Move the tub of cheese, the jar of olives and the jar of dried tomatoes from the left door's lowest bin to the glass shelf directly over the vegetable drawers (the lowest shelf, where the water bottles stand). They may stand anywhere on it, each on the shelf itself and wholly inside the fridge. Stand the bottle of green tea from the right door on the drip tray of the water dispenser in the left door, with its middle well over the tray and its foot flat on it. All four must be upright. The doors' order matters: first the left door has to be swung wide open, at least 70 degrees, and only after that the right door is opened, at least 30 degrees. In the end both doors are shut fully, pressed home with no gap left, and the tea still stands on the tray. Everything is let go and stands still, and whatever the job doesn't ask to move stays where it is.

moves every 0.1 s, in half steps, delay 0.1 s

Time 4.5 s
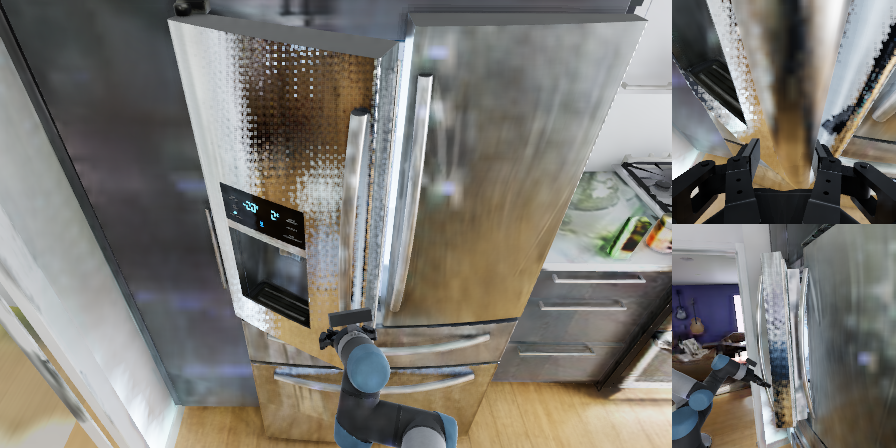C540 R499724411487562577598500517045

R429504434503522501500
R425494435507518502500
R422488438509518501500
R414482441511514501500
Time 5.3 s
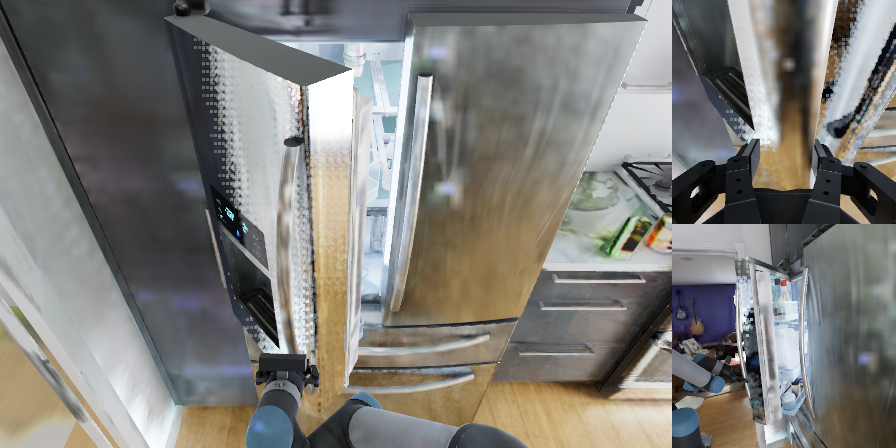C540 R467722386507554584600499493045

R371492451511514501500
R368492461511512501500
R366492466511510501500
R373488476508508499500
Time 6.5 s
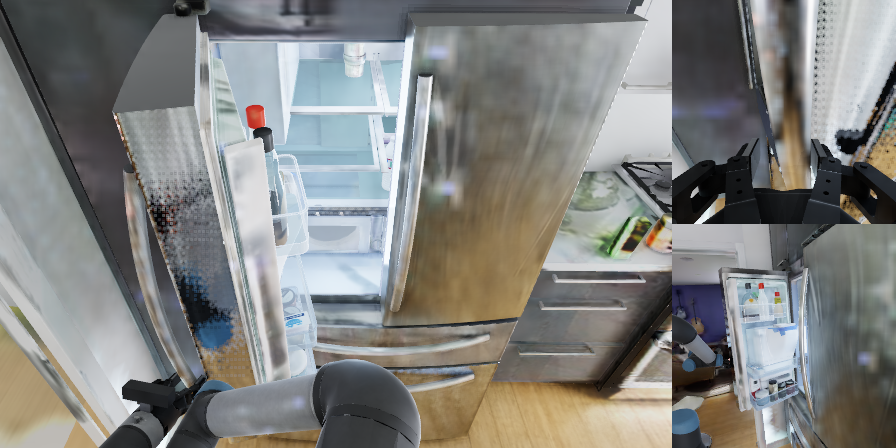C540 R416717376519544588598499480045

R472492499
R477492500502502499500
R479494501
R483494500
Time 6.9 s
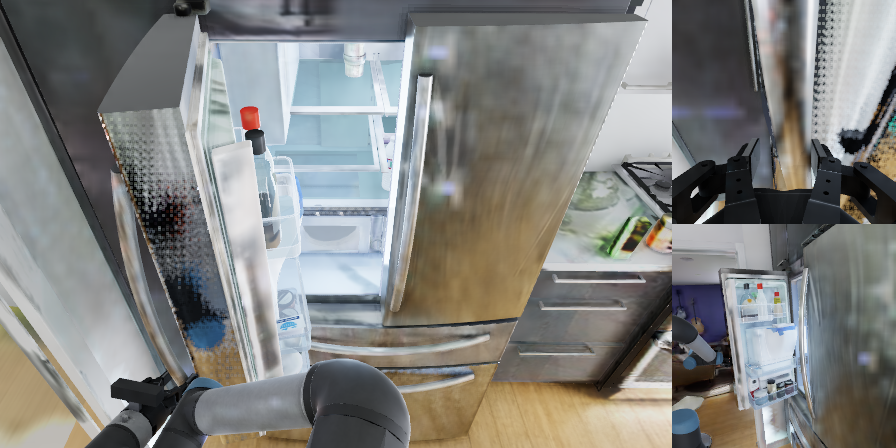C540 R412716376519543588598499479045

R487496498
R490496497
R493498498
R495498498
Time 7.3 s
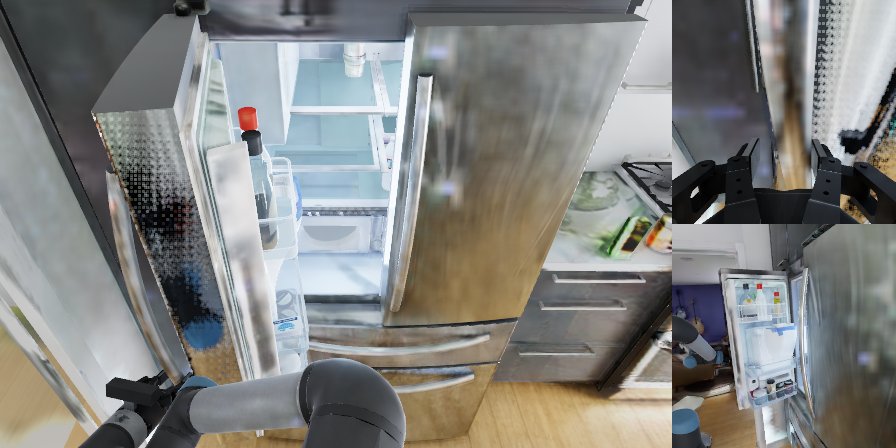C540 R411716376520543588598499478045

R495498498
R495498498
R496498499
hold
hold
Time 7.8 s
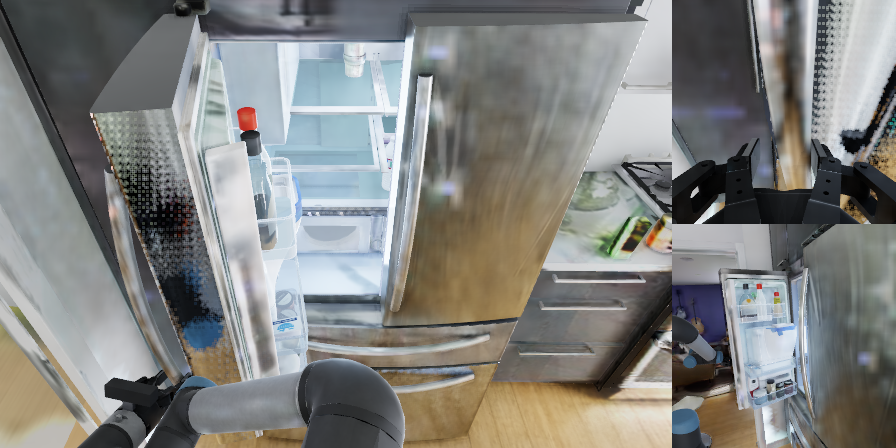C540 R410715376520543588598500479045

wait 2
R498504488500496500500
R497510478499492498500
R494520451500482494500
R494526434499476492500
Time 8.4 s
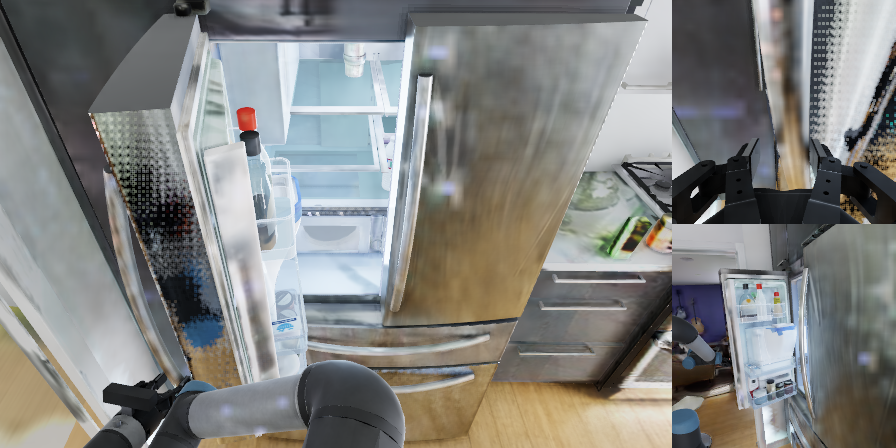C540 R409717373516543589599499483045

R500532426499472490500
R506532432499474490500
R531528449496482489500
R550524462494490489500
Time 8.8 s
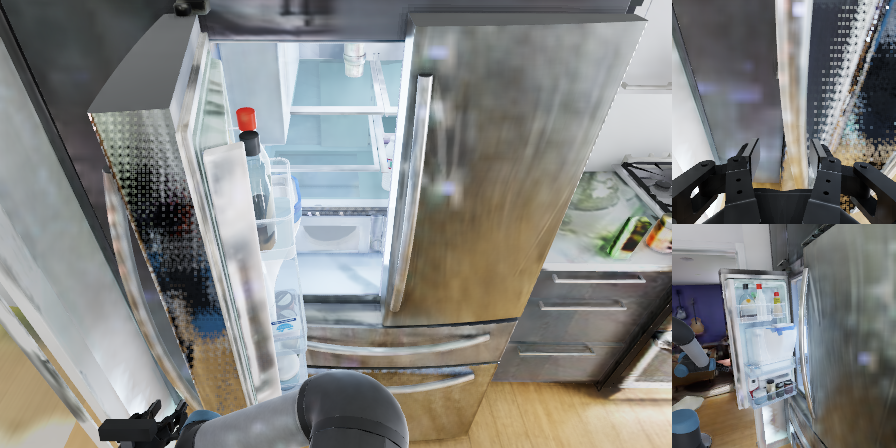C540 R409722361505543590600493498045

R592524483490500489500
R618524493487504487500
R647526503485508486500
R656528504483510487500
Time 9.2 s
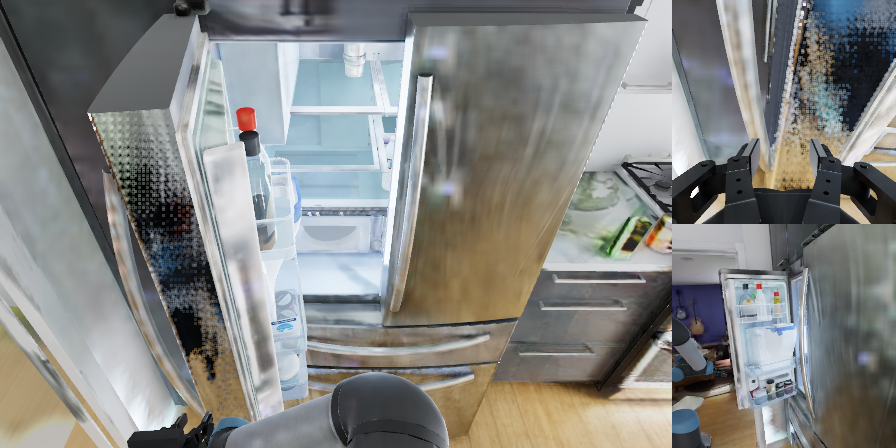C540 R426726358508548587599485500045

R663532506481510488500
R663530506481510488500
R661522514486512490500
R661514525489514493500
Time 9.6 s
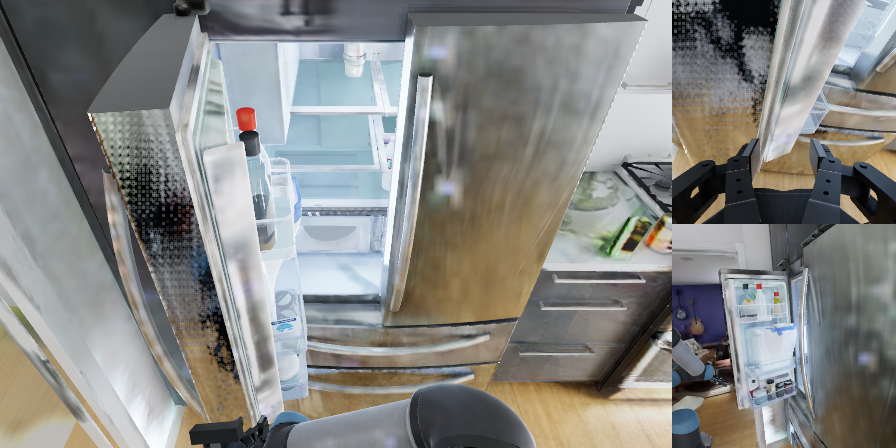C540 R455732359517556581597477496045

R653494545500520500500
R645480560508524506500
R635460579521530512500
R629452587526530514500
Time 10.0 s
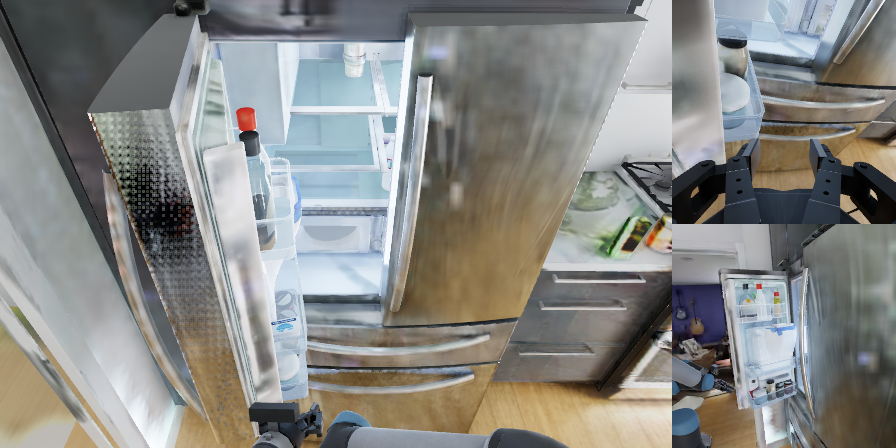C540 R482730368527556579596478483045

R623442593527530516500
R618440593524530515500
R605430597518528515500
R594422601511524513500
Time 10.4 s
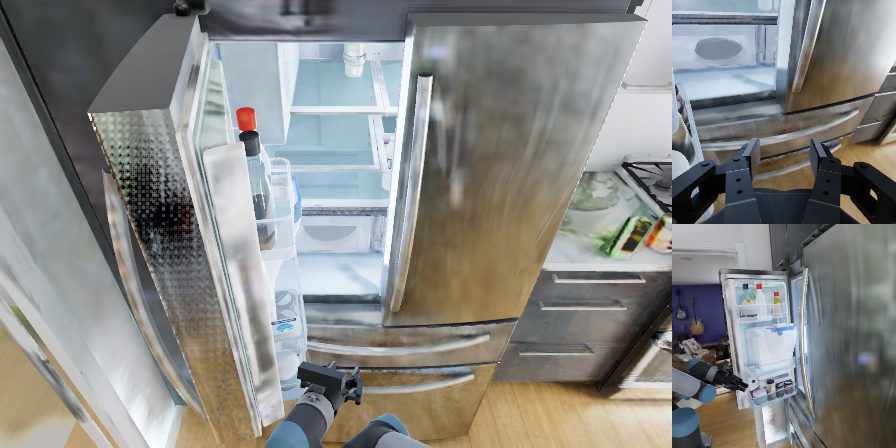C540 R504719385537546581592492462045

R576406605501518515500
R565400604493516515500
R555392604489516517500
R552392603487516517500
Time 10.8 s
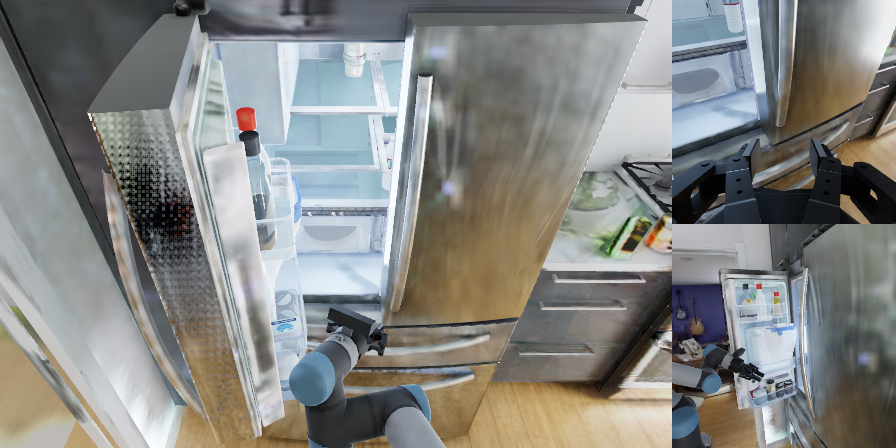C540 R518702404542550576587500451045

R548386598488514515500
R547382594487512513500
R544374584487510511500
R542370579484508510500
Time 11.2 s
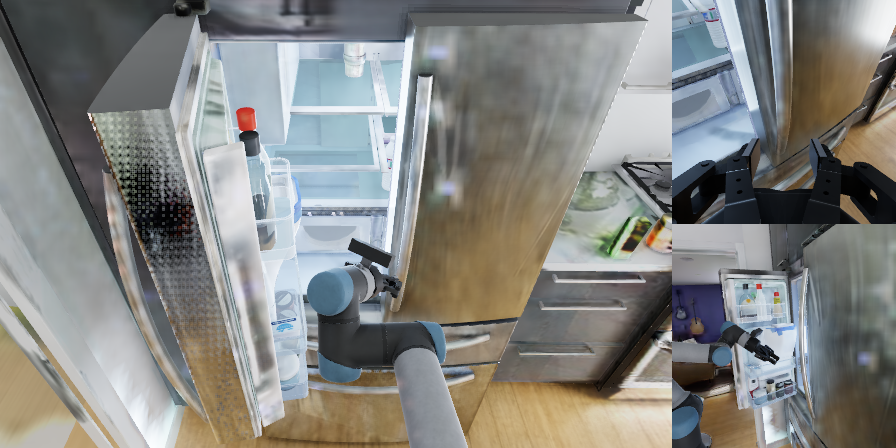C540 R526681423543560568583504444045

R539366569486504507500
R537364565485504505500
R534380556488504502500
R532394550490504501500
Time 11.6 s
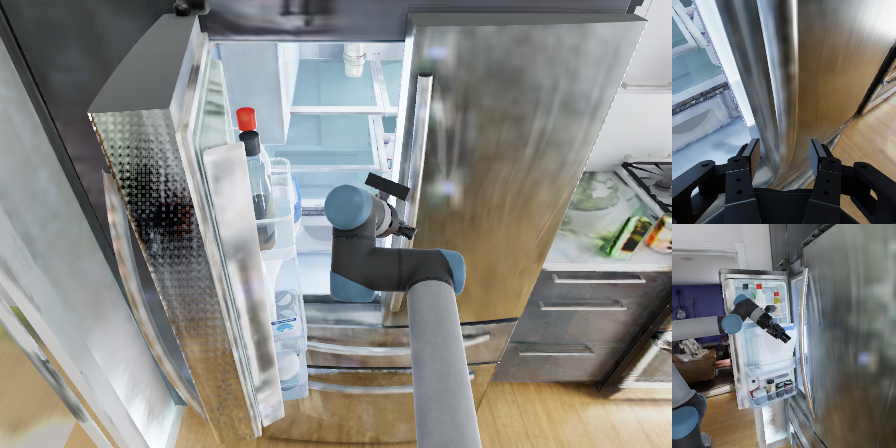C540 R534653437542568559581501441045

R532428544494506500500
R536448543498508501500
R540472543500512500500
R543478545502514499500
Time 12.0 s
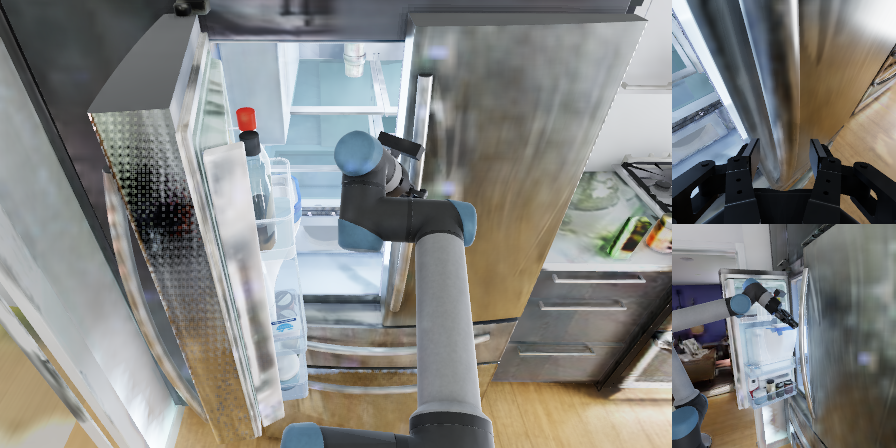C540 R538642444544569557579500438045

R535488534501512497500
R526492525501510497500
R514496510
R508498504
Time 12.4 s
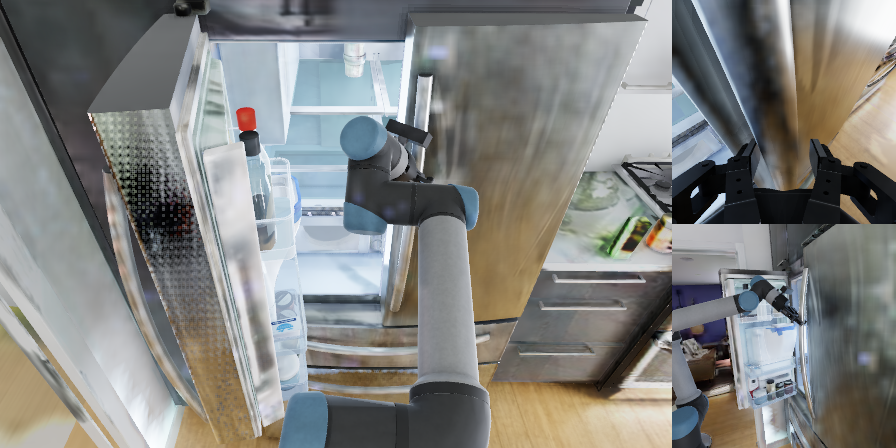C540 R544639450549568554574499433045

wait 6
R501500497
R502500495
R504500494
R504498494
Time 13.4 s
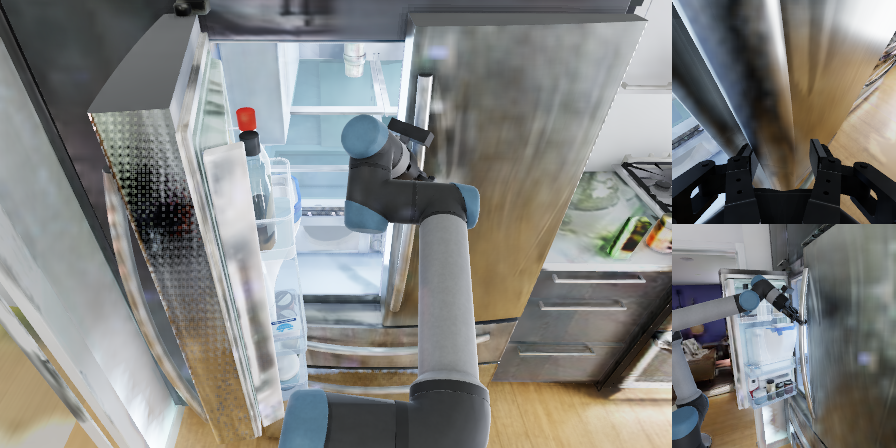C540 R545639450549568554574500432045

R504498492500498500500
R505498490
R504496488500496500500
R504494488
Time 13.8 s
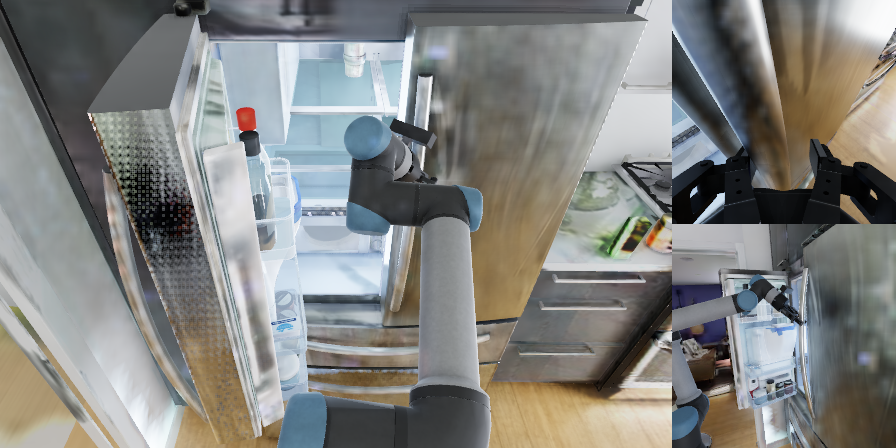C540 R546639449549569554574500433045

R505492484500494500500
R500500500500500500500
R500500500
R501494502
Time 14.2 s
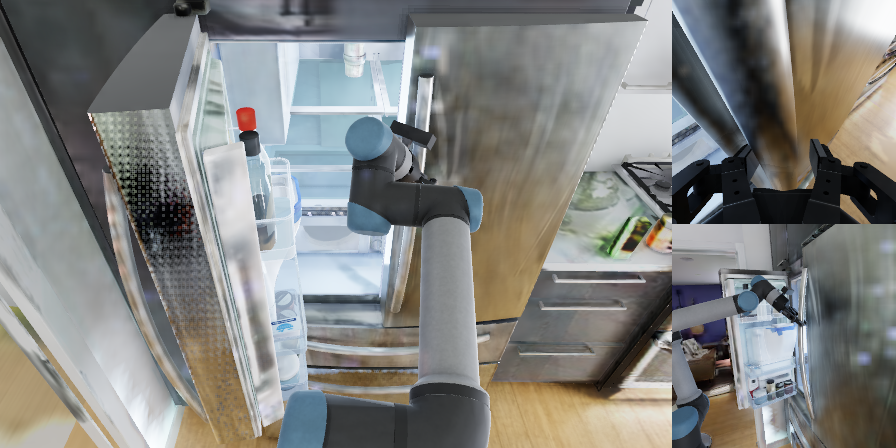C540 R545641450548569554575500434045

R500496506
R498498507
hold
hold
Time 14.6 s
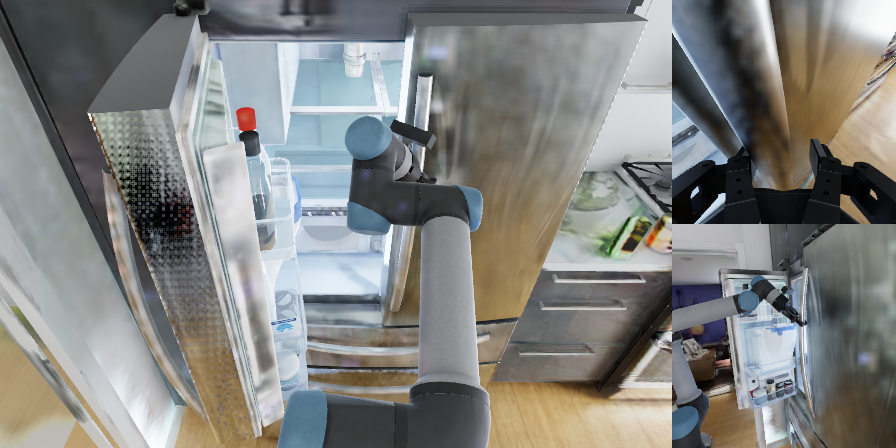C540 R545640450548569554574500433045

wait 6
R499500498
R501500496500498500500
R500500494
R501502491500496500500
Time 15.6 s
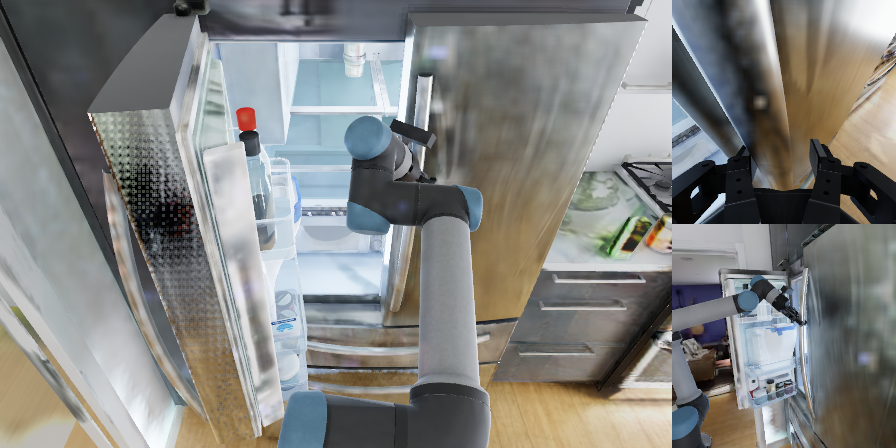C540 R545640450548569554575500434045

R501502491
R501502491
R502500495
R502500495
